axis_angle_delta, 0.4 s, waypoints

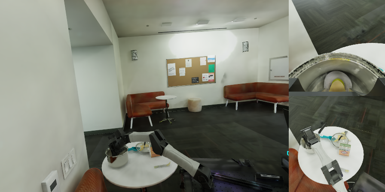R 625 -266 47, 72 -31 -62, -39 -92 0, 47. Camera 138 696 646, 21 -97 -14, -98 -20 -9

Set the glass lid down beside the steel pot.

position: -0.4 -0.1 8.1; rotation: -0.35 -0.91 -0.23 6.4; gripper: 4.7
